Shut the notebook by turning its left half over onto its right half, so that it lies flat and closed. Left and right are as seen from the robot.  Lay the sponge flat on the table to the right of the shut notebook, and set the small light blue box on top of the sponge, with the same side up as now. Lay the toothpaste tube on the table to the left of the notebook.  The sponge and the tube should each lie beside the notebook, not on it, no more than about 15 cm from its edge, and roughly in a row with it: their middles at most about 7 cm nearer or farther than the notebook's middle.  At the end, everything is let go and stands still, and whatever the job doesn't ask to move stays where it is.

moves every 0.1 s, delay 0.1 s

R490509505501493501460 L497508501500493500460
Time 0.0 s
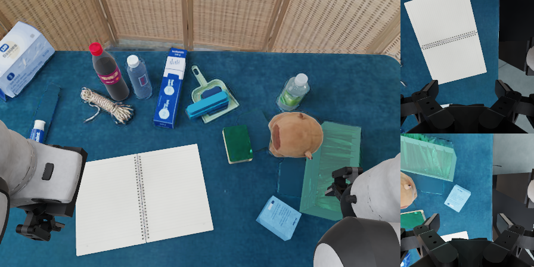C566 R559637267500600501495501400085e555553149 L439637276501600500492500400085e430553158

R481518510501486501460 L494515503499487499460
R474525513501484502460 L493521504499485499460
R476524514501484502460 L494520505499485499462
R478521513502484502460 L495518504499485499471
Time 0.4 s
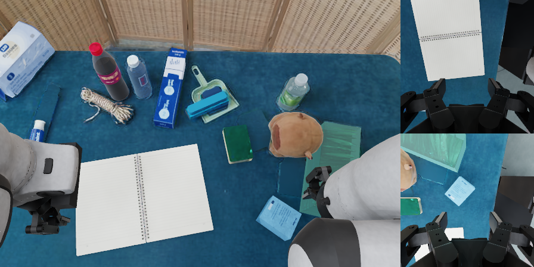C566 R551645271498600502517502402054e557551154 L436644277502600499513499401055e432551161

R478522512502484502460 L495519504499485499480
R477523512502484502460 L494520505499485499489
R477522513501484503464 L495520505500484499500
R476522513501483503473 L494519504500484499500
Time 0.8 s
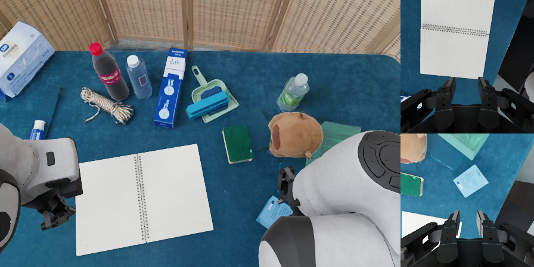C566 R540655277495600504543506410013e559547165 L433652279504600498538497407035e434549166

R476522513501483502483 L494519503499485499500
R477522514502484502492 L494519504499485499500
R477522513502484502500 L494519505499485499500
R477522513501484502500 L494519504499485499500
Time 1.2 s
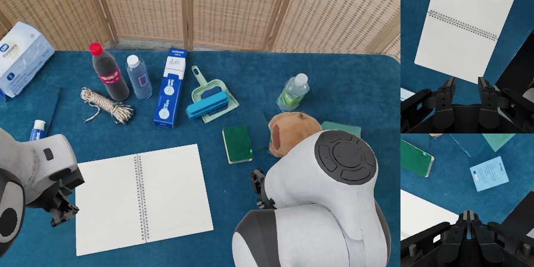C566 R532663281492600505562509422001e559545176 L431659280506600498555495417035e435548172

R477522513501484502500 L495519504499485499500
R476521514501484503499 L494519505500485499500
R477522514501484503499 L494519504500485499500
R477522513501484502499 L494520504499485499500
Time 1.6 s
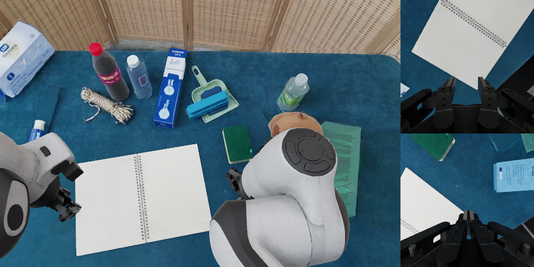C566 R522672286488599503578512439001e556545189 L428667281508600498572493431035e436546179

R476522514502484502499 L494519504499484499500
R477522513502484502499 L494519505499484499500
R477522513501484502499 L494519505499485499500
R476522513501484502499 L494519504499485499500
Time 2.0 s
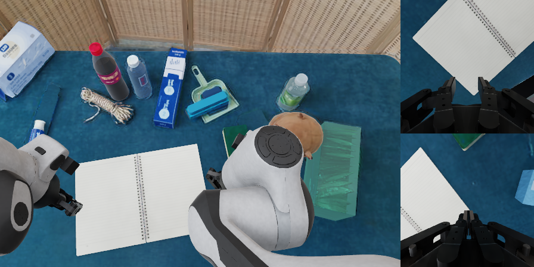C566 R513681290485599502590515460001e550547202 L425674282510600498586491450035e435545187

R475522514501484502499 L494520505499485499500
R476522513502484502499 L494519504499485500500
R477522513501484502499 L494519504499485500500
R477522513501485502499 L495519504500485499500
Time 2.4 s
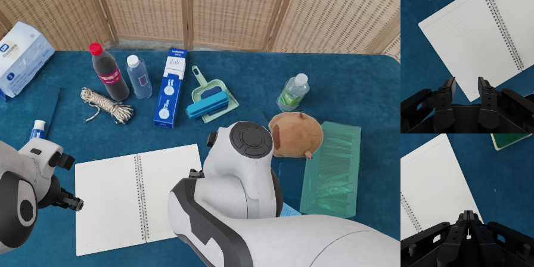C566 R503690295483598501597517483001e544551214 L423682284511599499595490471035e433545195

R477523513501485502499 L494519504500485499500
R479525513502485502499 L493520504499485499500
R481527511501484503499 L494519505499485499500
R487525508501490502499 L494520506499485499500
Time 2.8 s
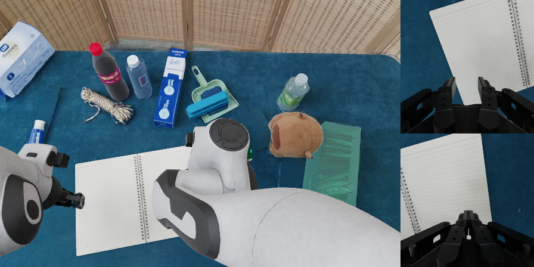C566 R494700299480598498598520506001e539557225 L420690285512599500599488493035e431545205

R492523506500496501499 L493521505499484499500
R497516502 L494522504499484499500
R498510501 L494521504500485499500
R500503502 L498512503500492499500
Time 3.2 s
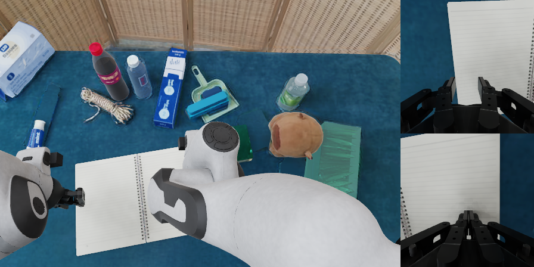C566 R492707301480598497597520510001e537562231 L417699286513599502598486517035e428547214

R500502501 L499510503500495500500
R499503500 L499510503500495500500
R500504501 L499512502500496500500
R500503501 L500511501
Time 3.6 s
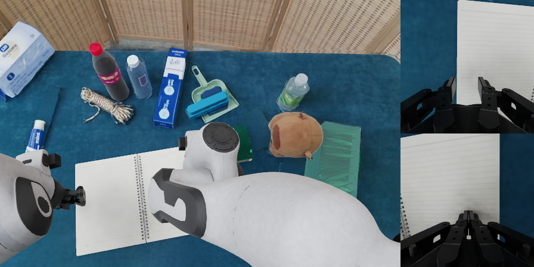C566 R492708301480598497597520510001e536562231 L416703287513599502596486523035e427549219

R500502501 L500507503
R499502501 L500508502
R499503501 L500509501
R500503501 L500507501
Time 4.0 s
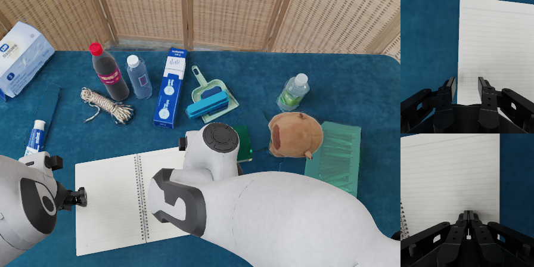C566 R492708301480598497597520510001e536563232 L416706287513599503596486523035e426550223

R500503500 L500503501
R500503500
R500504500
R500505500
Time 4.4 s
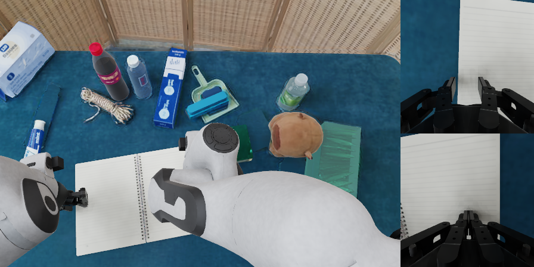C566 R492708301480598497597521510001e536563232 L416706287514599503596486523035e426551224

R500505500
R500505500
R500505500
R500505500
R500505500
R500505500
R500505500
R500505500
R500505500
R500505500
R500505500
R500505500
R500505500
R500505500 L499503500
R500506500 L498507501
R500506500 L499509501
R500506500 L501507501
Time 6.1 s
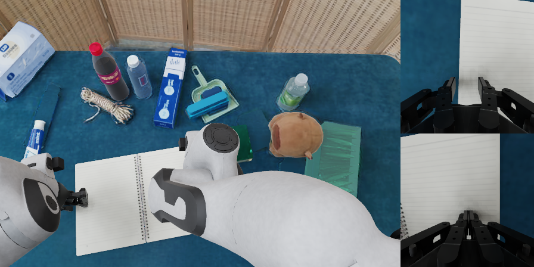C566 R492708301480598497597521510001e536563232 L416709287513599503596486523035e425552226

R500507500 L502503500
R500507500 L502502500
R500507500 L501501500
R500508500 L502501500
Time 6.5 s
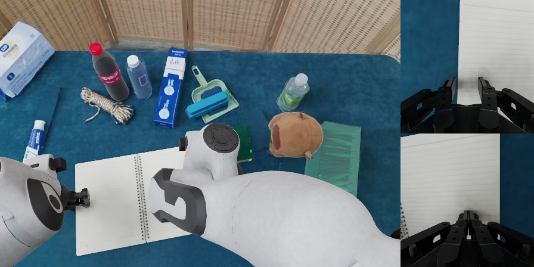C566 R492708301479598497597521510001e536563232 L416710287514599503596486523035e425553228

R500508500 L503500501
R500508500 L504500501
R500508500 L504500501
R500508500 L504500501
R500508500 L503500500
R500508500 L504500500
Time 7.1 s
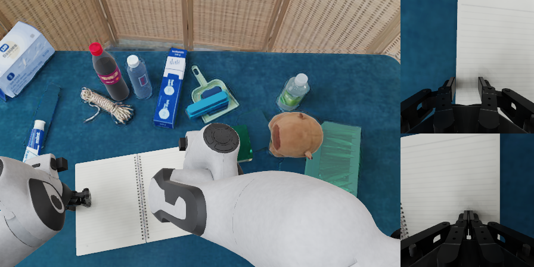C566 R492708301479598497597521510001e536563232 L417710288513599503596486523035e425553228

R500508500 L504498501498500499500
R500508500 L504496501496500499500
R500508500 L504495501488501497500
R500508500 L504493501483502496500
R500508500 L505493502479503495500
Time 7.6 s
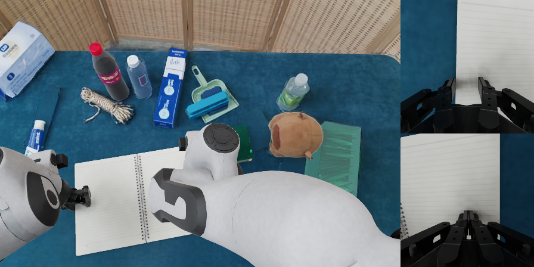C566 R492708301479598497597521510001e536563232 L417708288517598490596486523035e425553229

R500508500 L505495502480503495500
R500508500 L505495501486507492500
R500508500 L505492500491510488500
R499508500 L504488500497508483500
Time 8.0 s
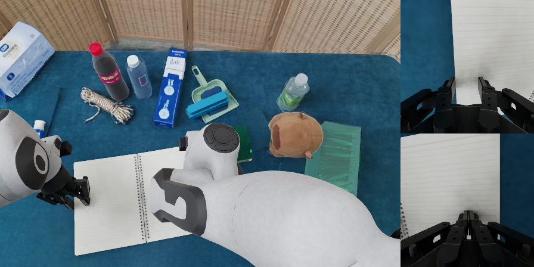C566 R492708301479598498597521510001e536563232 L417706288525592468597480517035e422556234

R499508500 L504486500500505481500
R499508500 L505485500504502480500
R499508500 L505484500505500481500
R499508500 L507481500505498482500
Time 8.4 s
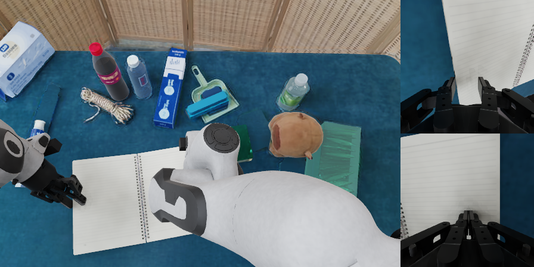C566 R492708301479598498597521510001e536563232 L417701288547583470588454511035e417557234

R499508500 L508480500505498482500
R499508500 L512478500505497486500
R499508500 L513477500503496489500
R499508500 L516475500501497497500
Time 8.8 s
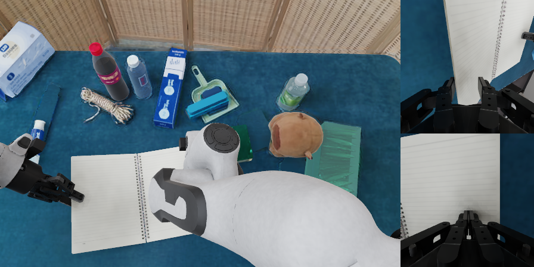C566 R492708301479598498597521510001e536563232 L421692288564573478576437511035e416555230

R499508500 L520473500500498502500
R499508500 L523475501499498508500
R499508500 L522478501498498509500
R499508500 L517484499498498508500
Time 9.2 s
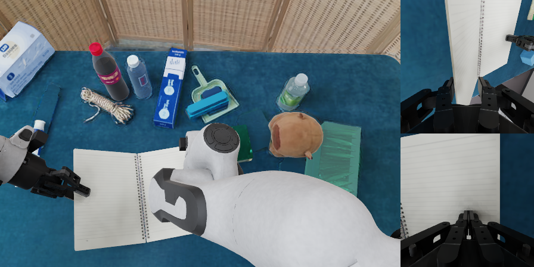C566 R492708301479598498597521510001e536563232 L429682290560578479580442514035e421551222

R499508500 L508491498498499504500
R499495500 L513488500498500507500
R499482500 L522482502497500510500
R499482500 L521483502499501509500
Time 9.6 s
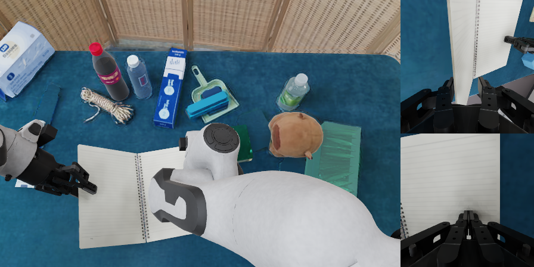C566 R492705301479598498597521510001e537562231 L437675291551583478586452516035e426548216

R501490499 L507493498500500503500
R502504498 L491505495
R501505500 L495504498
L503498501
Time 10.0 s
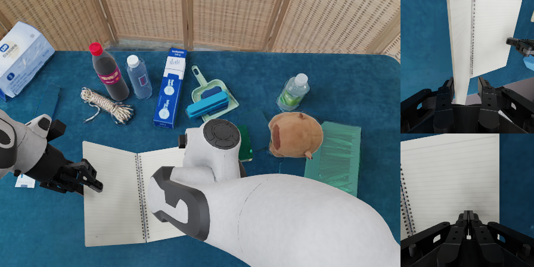C566 R492704301479598497597521510001e537561229 L436676290550583478586452516035e428547213

L503498500
L498500498
L498501498
hold
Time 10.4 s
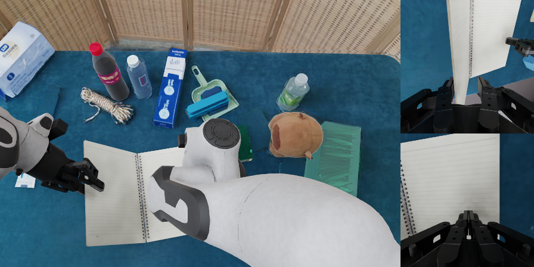C566 R492704301479598497597521510001e537561229 L437675290550584478586452516035e428547213

hold
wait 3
R508488496500500498499 L509495502499500504500
R515475492501499496499 L518489503498500508500
R517469490501499496499 L522487504498500509500
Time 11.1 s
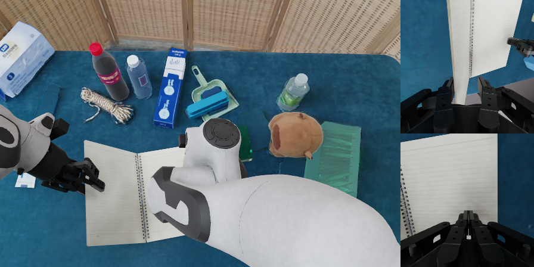C566 R495700300482598498598518511001e539559226 L440673291546586476589457517035e429547212

R517476485500499497540 L524489505498500511500
R519486482500499496540 L523492505498500513500
R522490477501499496540 L532491507498500514500
R521489475501499497540 L535491507498500513500
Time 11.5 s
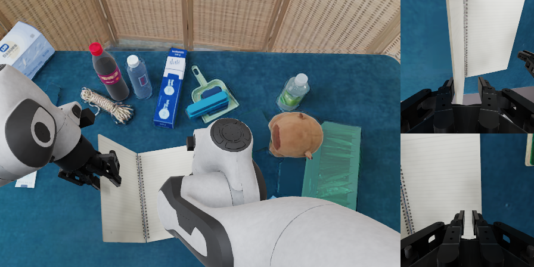C566 R503692293487599498598513512022e543552216 L452669293530592474595474518035e434546209

R520494473501499497540 L530498507497500512500
R522496475501499497540 L530501508497500512500
R521496475501499497540 L532505507497500511500
R521494474501499497538 L532507507498500511500
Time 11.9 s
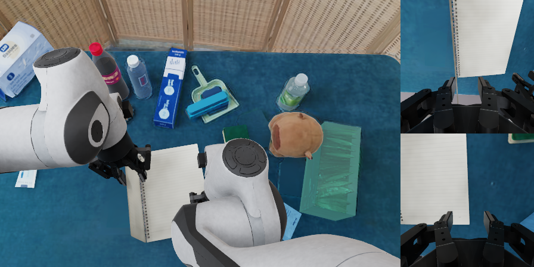C566 R511690282491600498599509514056e547548206 L465668295514595471598491518035e437547212

R521495475501499497529 L530513507498500512500
R521495475501500497520 L528516508498500512500
R521495475501500497512 L528518508499500512500
R522495475501499496500 L527518507500500511500
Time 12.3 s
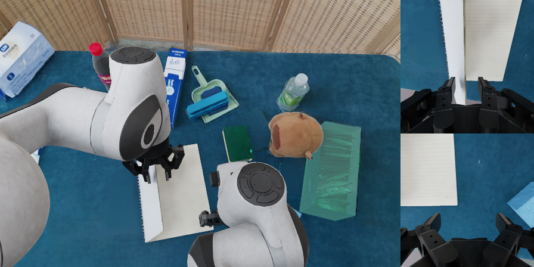C566 R519688272496600499599504515085e552546195 L477674297498595469598508518035e440550222

R521495474500499497500 L526520507501500512500
R521495474500499497500 L526521507502500513500
R512497485 L523524508503501513500
R505499495 L523525507504502512500
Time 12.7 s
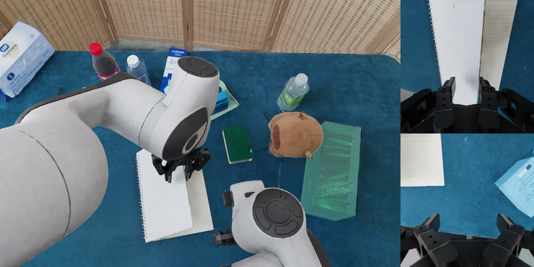C566 R527686262500600499599500516085e556545185 L489684300479594473595527518035e446557235

R499500503 L519527506505502512500
R500500502 L517528506506503512500
L514528506506503510500
L512527505506503508500
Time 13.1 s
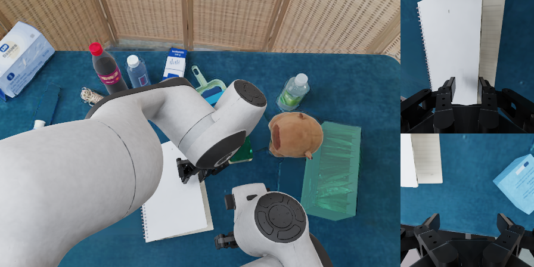C566 R527686263500600499599500516085e556545184 L496694301465592481591539517035e452564242

L507524505506503506500
L506522504505503504500
L506519502504502503500
L506518503504501502500
